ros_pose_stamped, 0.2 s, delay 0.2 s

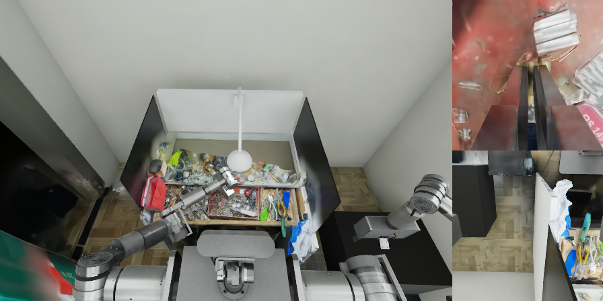R 183 -492 311, 2 0 -100, -1 100 0, 80. L 553 50 -56, 14 1 -99, -80 -59 -12, 3. Camera -96 13 1143, 63 2 -77, 3 -100 0
right_pose: {position: {x: 0.1835, y: -0.4916, z: 0.3109}, orientation: {x: -0.007, y: 1.000, z: -0.001, w: 0.010}}
right_gripper: {position: 0.0800}
left_pose: {position: {x: 0.5526, y: 0.0496, z: -0.0558}, orientation: {x: -0.890, y: 0.451, z: -0.058, w: 0.037}}
left_gripper: {position: 0.0029}

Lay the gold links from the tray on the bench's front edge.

right_pose: {position: {x: 0.1821, y: -0.4919, z: 0.3088}, orientation: {x: -0.008, y: 1.000, z: -0.002, w: 0.010}}
right_gripper: {position: 0.0792}
left_pose: {position: {x: 0.5552, y: 0.0514, z: -0.0507}, orientation: {x: -0.920, y: 0.385, z: -0.062, w: 0.032}}
left_gripper: {position: 0.0018}
